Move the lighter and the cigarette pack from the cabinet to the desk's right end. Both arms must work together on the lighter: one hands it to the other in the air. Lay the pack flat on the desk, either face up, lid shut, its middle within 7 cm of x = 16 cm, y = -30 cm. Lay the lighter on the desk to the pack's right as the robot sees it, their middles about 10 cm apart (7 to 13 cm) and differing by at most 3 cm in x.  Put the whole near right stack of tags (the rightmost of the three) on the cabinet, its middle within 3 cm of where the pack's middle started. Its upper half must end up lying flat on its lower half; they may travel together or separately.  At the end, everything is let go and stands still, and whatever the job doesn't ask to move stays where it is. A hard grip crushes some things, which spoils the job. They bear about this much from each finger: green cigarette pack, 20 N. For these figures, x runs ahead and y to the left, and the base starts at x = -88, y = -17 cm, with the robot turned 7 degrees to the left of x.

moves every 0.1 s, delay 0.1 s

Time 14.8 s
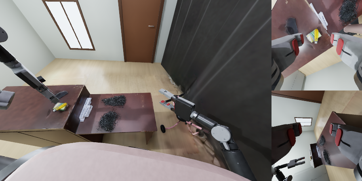C550 R554654359447534577519594471106e602624219 L349632341500600499577499437106e352559291 E513551

E526501
hold
hold
L501509500
L502519501500501500500
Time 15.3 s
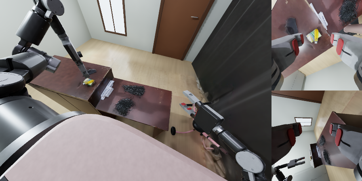C555 R594653337474534590508594467106e596623189 L395632385500600499553499415106e381559337 E528555

L501529501500502500500
L501535502500503500500
L501530500
L501520499
L500510499
